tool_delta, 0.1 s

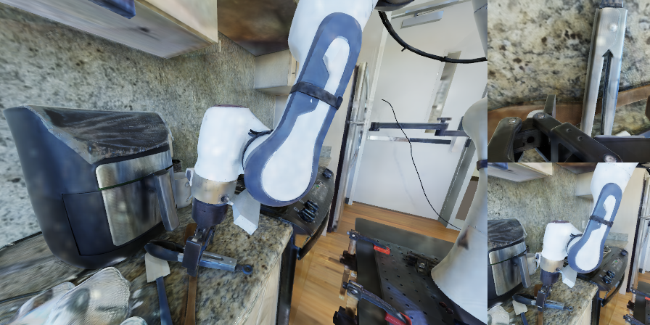R -96 314 315, -20 98 4, -17 0 -99, 89. Camera 334, 0 25 97, 100 -1 0

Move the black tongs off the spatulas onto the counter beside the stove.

R499502499500500502500
